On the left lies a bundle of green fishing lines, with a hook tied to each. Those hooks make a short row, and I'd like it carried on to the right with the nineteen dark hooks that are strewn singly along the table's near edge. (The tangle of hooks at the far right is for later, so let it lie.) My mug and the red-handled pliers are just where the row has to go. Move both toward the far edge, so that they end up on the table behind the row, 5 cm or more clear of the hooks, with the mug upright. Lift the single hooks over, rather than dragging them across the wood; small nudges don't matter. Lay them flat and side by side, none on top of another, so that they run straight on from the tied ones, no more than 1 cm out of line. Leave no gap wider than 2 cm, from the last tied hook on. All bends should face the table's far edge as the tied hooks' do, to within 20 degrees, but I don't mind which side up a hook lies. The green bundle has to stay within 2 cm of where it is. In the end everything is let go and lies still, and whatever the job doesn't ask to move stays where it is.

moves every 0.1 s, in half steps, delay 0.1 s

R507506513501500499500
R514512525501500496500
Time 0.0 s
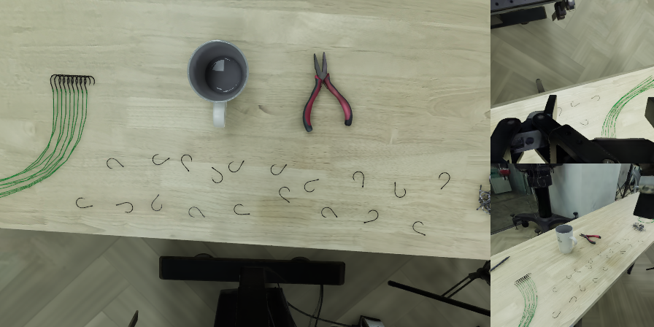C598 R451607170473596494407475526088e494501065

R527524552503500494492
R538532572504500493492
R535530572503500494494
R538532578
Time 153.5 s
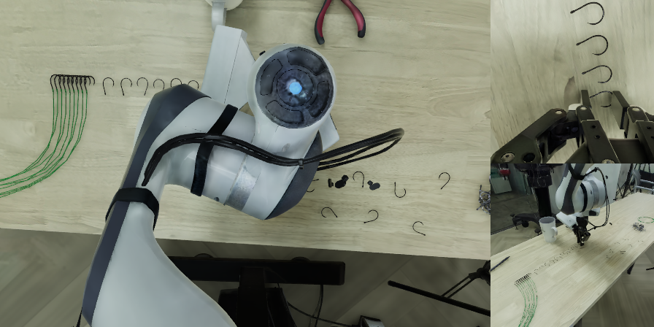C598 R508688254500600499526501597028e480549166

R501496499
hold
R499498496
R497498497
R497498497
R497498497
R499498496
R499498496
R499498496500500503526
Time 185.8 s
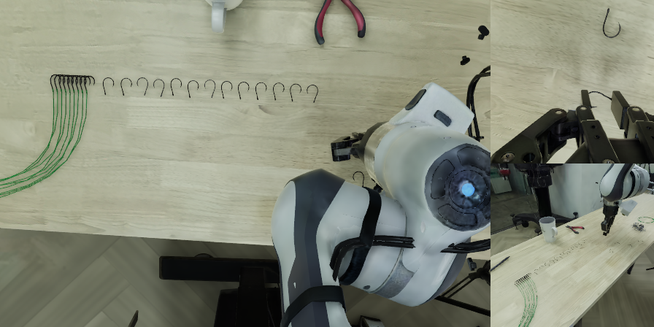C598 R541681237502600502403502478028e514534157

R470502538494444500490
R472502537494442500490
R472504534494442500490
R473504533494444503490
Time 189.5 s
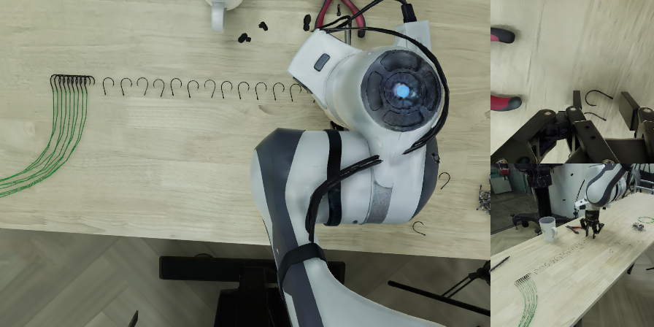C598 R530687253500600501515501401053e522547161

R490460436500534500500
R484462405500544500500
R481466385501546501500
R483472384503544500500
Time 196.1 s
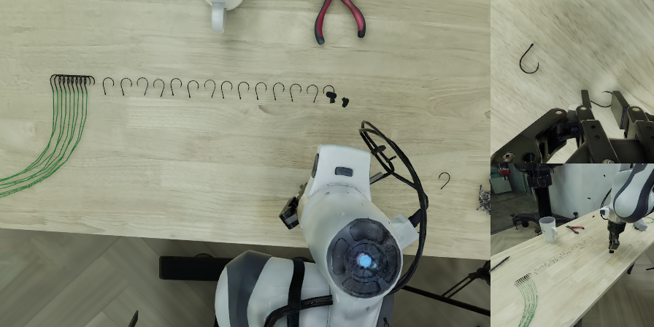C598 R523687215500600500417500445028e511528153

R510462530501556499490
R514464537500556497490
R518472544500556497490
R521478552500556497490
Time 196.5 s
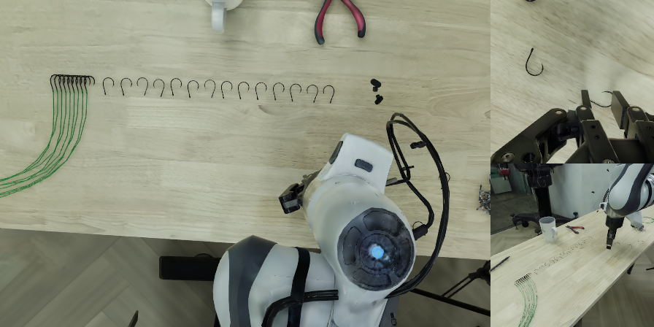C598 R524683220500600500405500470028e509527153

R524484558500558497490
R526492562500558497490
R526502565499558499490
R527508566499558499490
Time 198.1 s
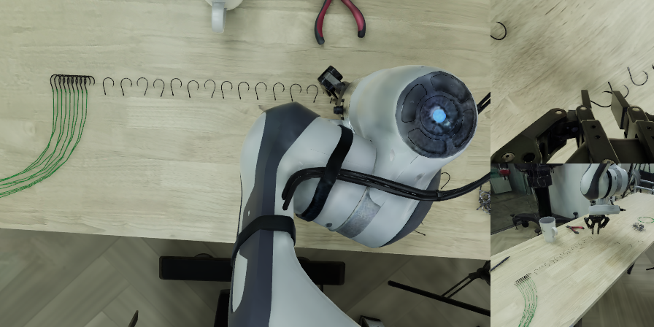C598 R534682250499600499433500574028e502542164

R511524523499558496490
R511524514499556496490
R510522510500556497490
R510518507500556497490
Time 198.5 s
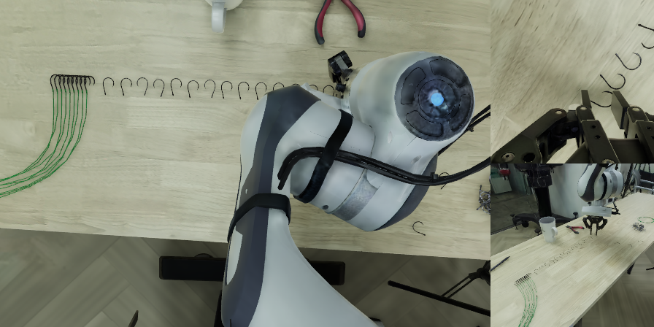C598 R534685252498600499456500590028e500546166

R511514506499558496490
R510512504499558496490
R508510506499542496490
R508510506500526497490
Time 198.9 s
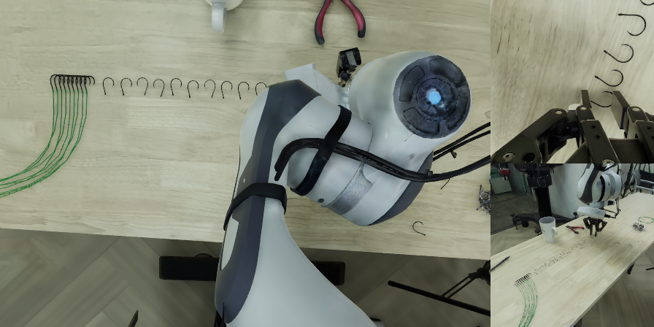C598 R535686252498600499482501598028e498548167

R510508504500514497490
R511506503500508497490
R511506503499506496490
R510504501
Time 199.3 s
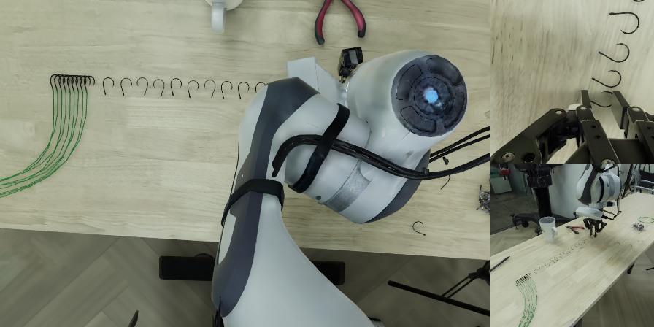C598 R535687253498600499486501599028e497549167

R507504501
R503504503
hold
hold
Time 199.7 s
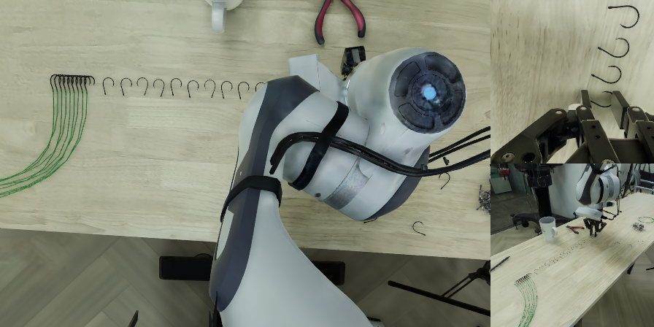C598 R536688253500600499488501599028e496550168

hold
hold
hold
R500498497501500501526
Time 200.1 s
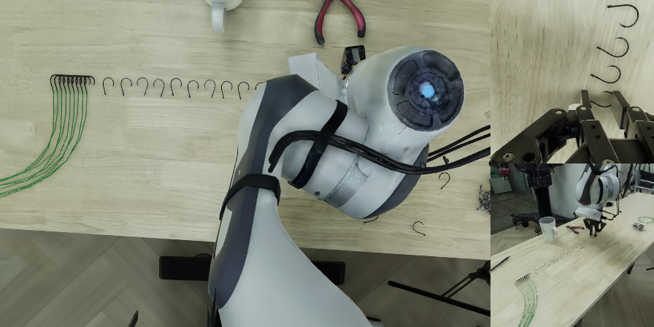C598 R536688253500600498488502599028e496551168

R499498499501500501526
R500484494501500501526
R503468489500498500519
R507460459500494500510
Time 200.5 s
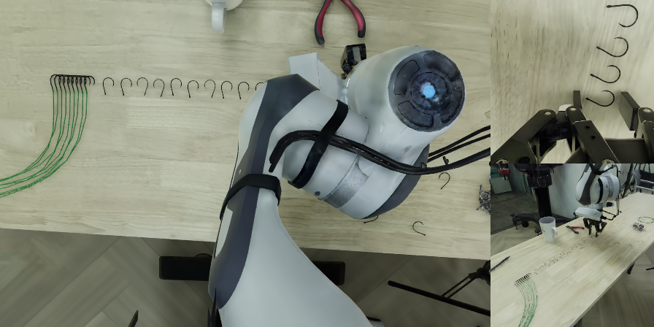C598 R536687253500600499488501599053e496550168

R510456431500488500500
R507462417499486501500
R507468402501484501500
R508474395503482500500
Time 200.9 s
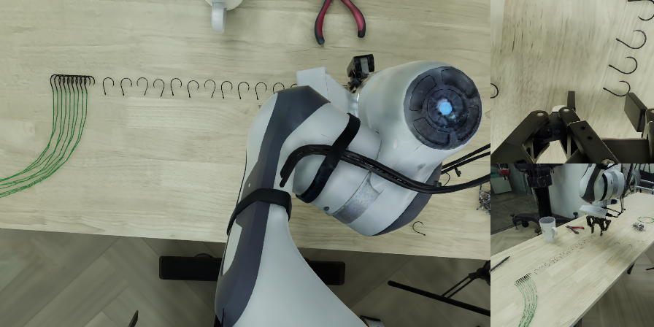C598 R539684246500600497484503599054e497545165

R508480387504480501500
R503482409504484501500
R501484411504484501500
R498486417507482501500
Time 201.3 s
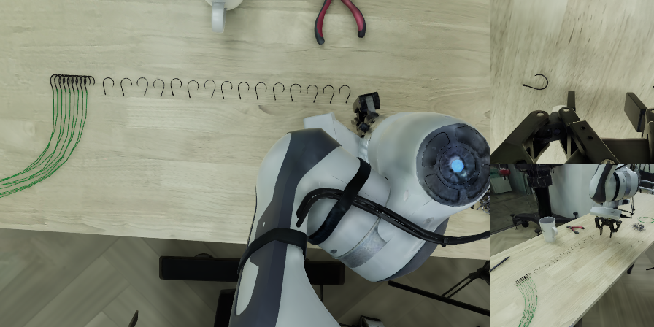C598 R542684233500600496478504597054e498538162

R496488419507482501500
R496494425507482501500
R494496438507482501500
R494496449507482501500
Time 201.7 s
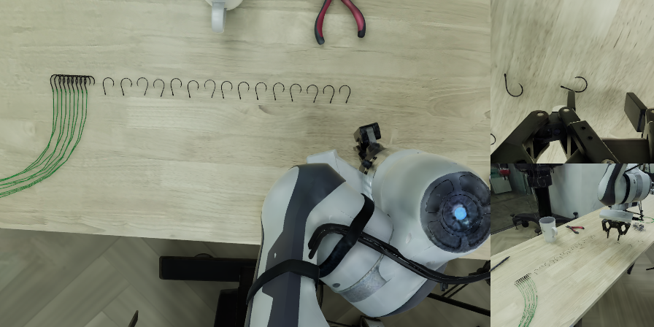C598 R543685223501600496472504596054e500534160

R493494462507484501500
R491498475507484501500
R490500484507484501500
R490502490507484501500
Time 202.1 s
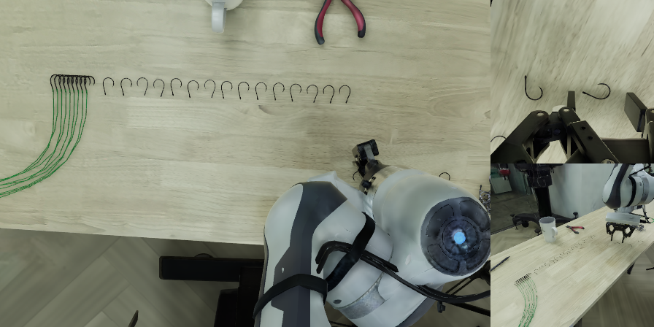C598 R544687218500600496466504594054e501533159

R492502494506486500500
R494502494506488500500
R496504496507490499500
R496506496507492499500
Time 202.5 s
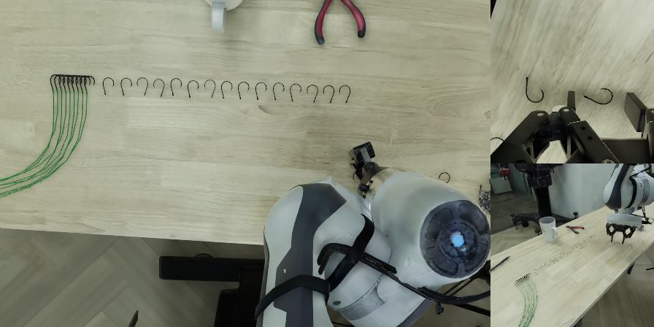C598 R543687218499600496462503593054e502533159

R496506496507494499500
R497504497504494499500
R497504497504494499500
R497502497506494497500
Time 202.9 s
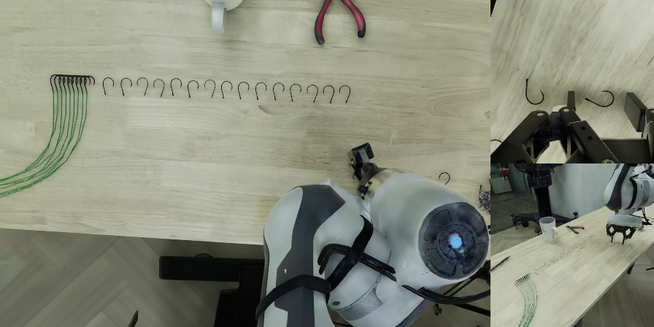C598 R543688218499600496462503592054e503534159

R497502500506494497500
R497502500506494497500
R497502497
R499500496
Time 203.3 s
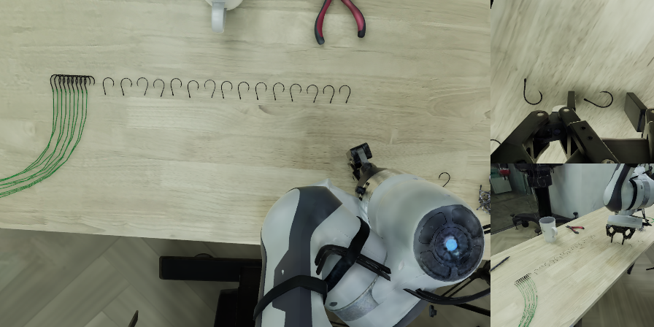C598 R542689218500600498460502592054e503534159

hold
R500496497
R500496497
R500496497
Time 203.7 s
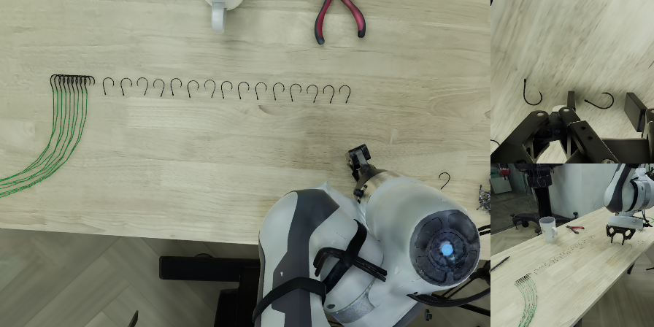C598 R543689218501600499459501591054e503534159

R497496497
R499496499
R497496500
hold
hold
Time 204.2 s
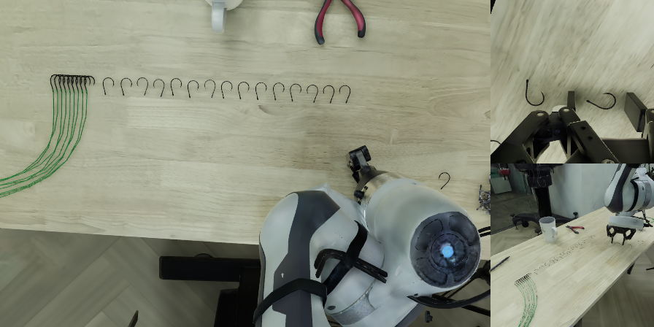C598 R543689217500600499460501591054e504533159

hold
hold
hold
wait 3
R499502499499500501460
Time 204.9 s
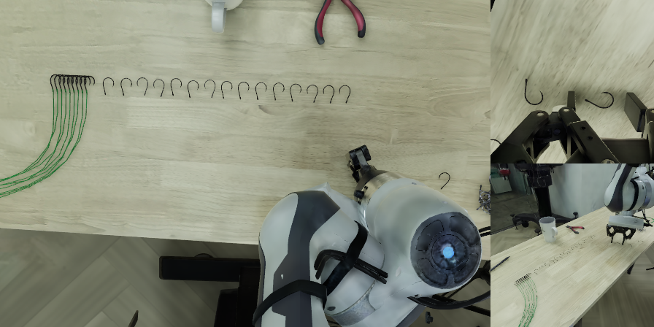C598 R543688218500600499460501591054e503533159

R499502499499500501460
R499502499499500501460
R500502500499500501460
R500502497499500501468
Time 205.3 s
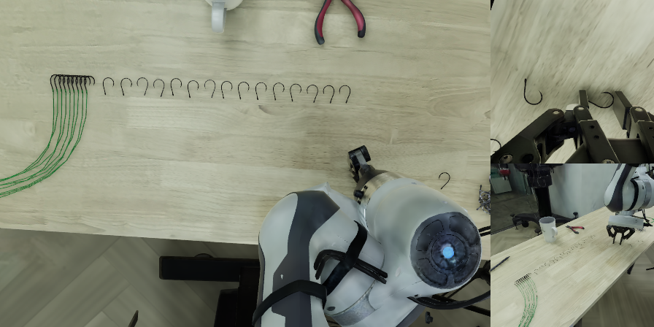C598 R542688218500600499460501591028e503533158

R500504497499500501472
R500502497499500501472
R500502497499500501472
hold
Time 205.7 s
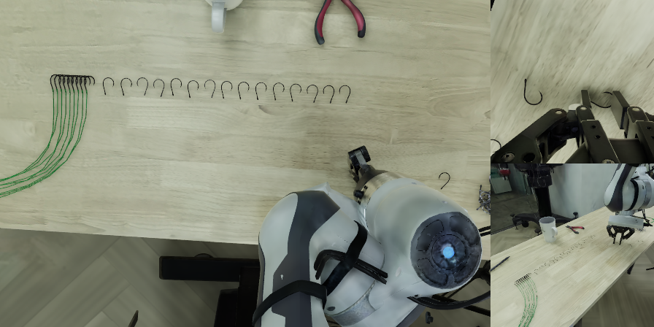C598 R542688218500600499460501591028e504533158

hold
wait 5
R501486504
R501470507
R501460535500506500490
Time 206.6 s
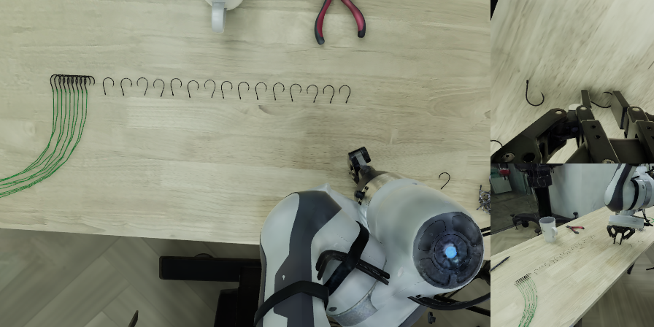C598 R542688217499600498460501591028e503533158

R504452566501512499490
R506454574501514496490
R503466588501514496490
R503480593500516494490
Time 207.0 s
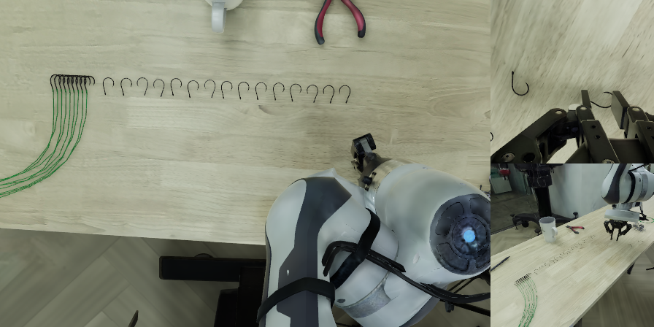C598 R541682225497600499464500593028e503532158

R506492605499516493490
R511502582500512492490
R513510586500514492490
R514514585499516490490
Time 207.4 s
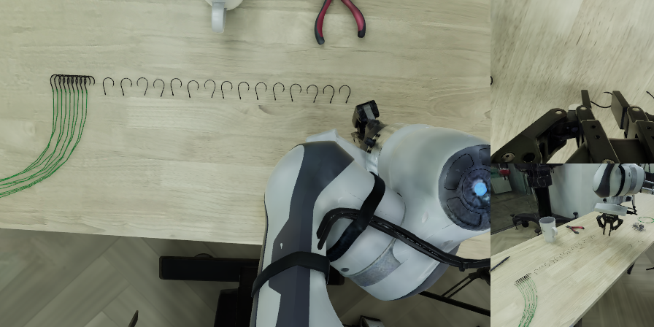C598 R540680236496600499469499595028e501536160

R513512586497516492490
R511514582500516492490
R510518575500514492490
R510518564500514492490
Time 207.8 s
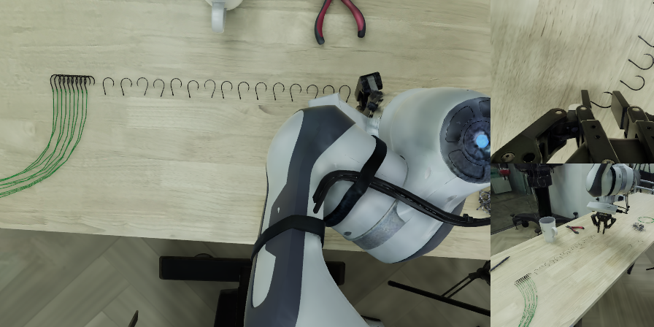C598 R541681245496600499476500597028e501542164

R509516554500512492490
R509518542500514492490
R509520531499514493490
R507522524499514493490
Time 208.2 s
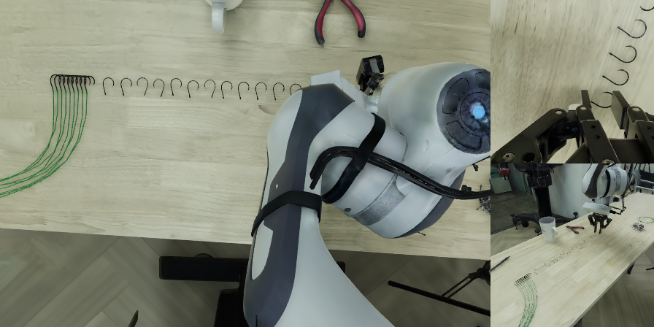C598 R541684250497600499481501598028e501546166

R506518523499512493490
R504516521501510493490
R504512521501508493490
R503510520501506493490
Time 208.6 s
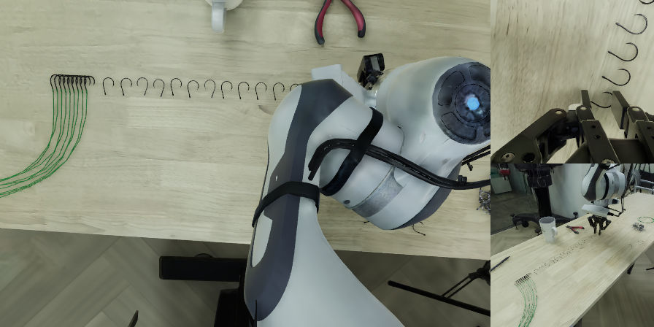C598 R542686250497600498485502599028e501549167

R501506521503504494490
R501506521503504494490
R501504521503504494490
R501504521503504494490
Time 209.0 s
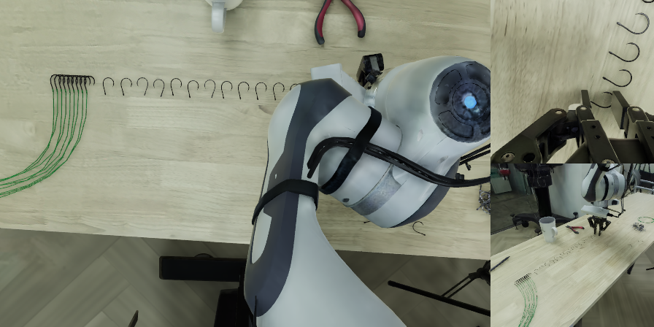C598 R542687250497600497485502599028e501550167

R503504520503504494490
R503502520503504494490
R503502520503504494490
R503502520503504494490
R501502518503504494490
R499504513
R500504508
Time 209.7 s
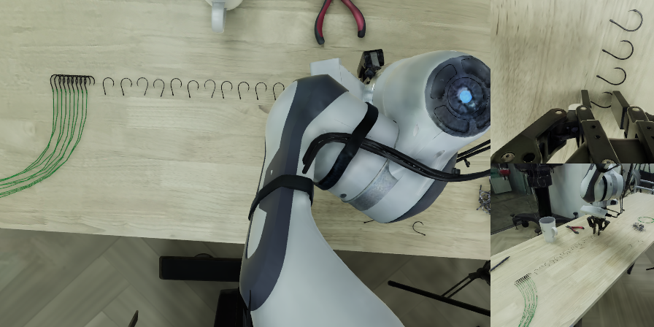C598 R542687252499600498487502599028e500551168

R501502504
R504500501
R506498500
hold
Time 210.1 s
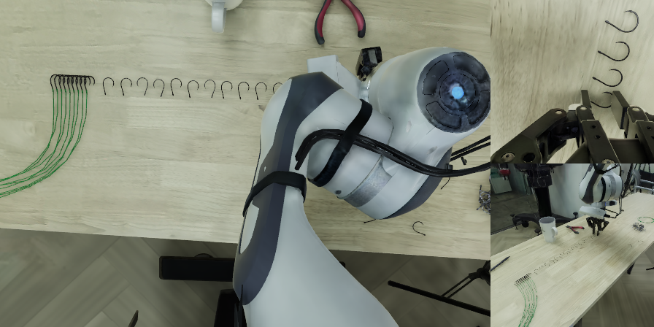C598 R542688253500600498487502599028e499552168

hold
hold
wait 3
R497500497
R497500497499500501526
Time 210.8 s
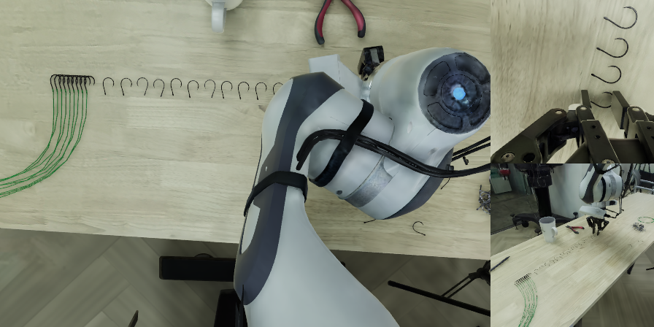C598 R542688253500600499487501599028e499552168

R497500497499500501526
R497486494499500501526
R497472492499500501519
R501464462499514501510
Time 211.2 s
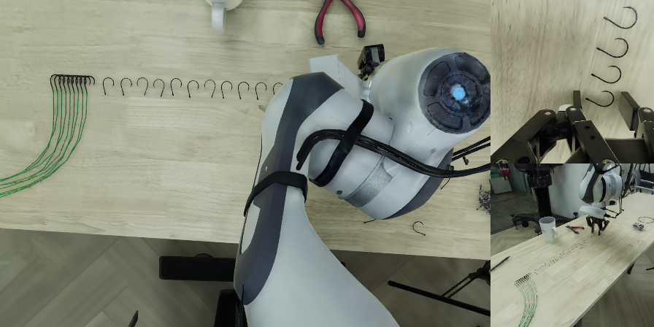C598 R542687253500600499487501599053e499551168

R504456434499530501500
R504460434500528500500
R503466418500530500500
R497472407500532500500
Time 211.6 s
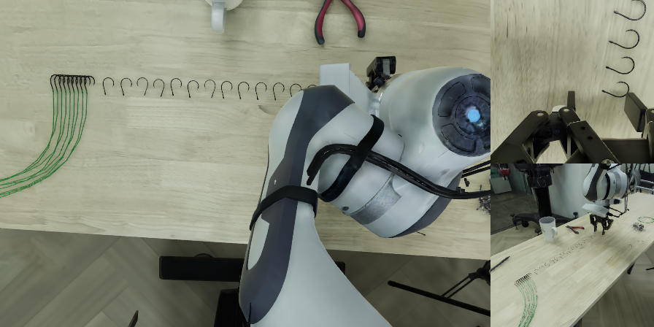C598 R544684246499600499500501600054e499546166

R497476398500534500500
R498478391499536499500
R498478388499536499500
R498476391500536500500
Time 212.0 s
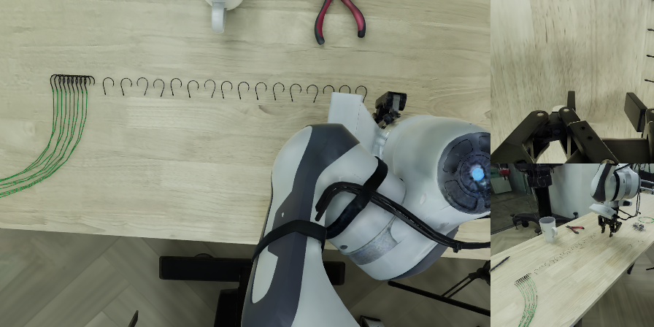C598 R546684233500600499517501598054e498539163

R498476391500536500500
R500476393500538500500
R498476402500536500500
R497480407500538500500
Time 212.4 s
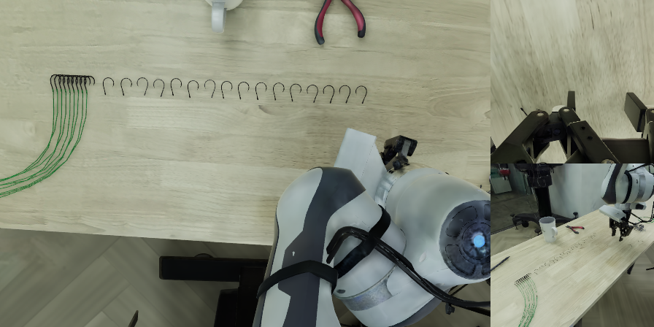C598 R548684218500600499535501594054e497533159

R496484417501538501500
R496486431501534501500
R496490442501534501500
R497494455501534501500
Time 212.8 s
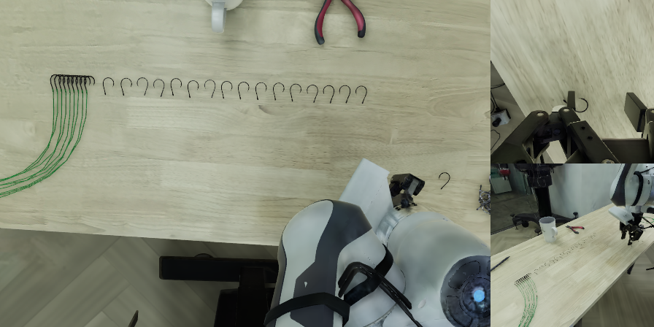C598 R548685206499600499552502586054e497530157

R497496466501532501500
R499496476501524501500
R497498489503526500500
R497502497503528500500
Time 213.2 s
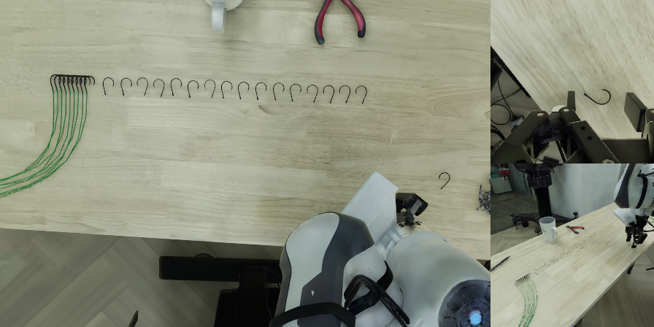C598 R548686201499600499563502577054e497529157

R496506501503532500500
R496506504500524500500
R496508504500516500500
R497510506500508500500
